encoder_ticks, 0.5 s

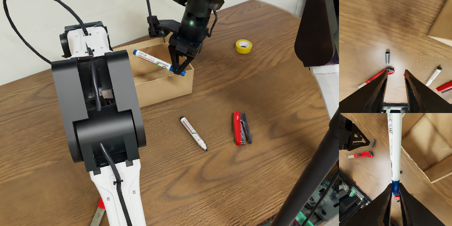R joints 20 125 122 -80 -18 -19, 404 -51 173, -1 32 -95, 62 -74 -26, 14. L joints -15 122 101 -68 5 -22, 400 140 89, -1 -7 -100, 16 -99 6, 36. Camera -93 260 694, 56 -32 -76, -50 -87 0
2272,3471,3435,1136,1847,1834,14,1883,3440,3199,1279,2103,1792,36

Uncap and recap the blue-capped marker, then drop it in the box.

2256,3575,3584,1115,1991,1570,0,1889,3469,3191,1294,2060,1772,36
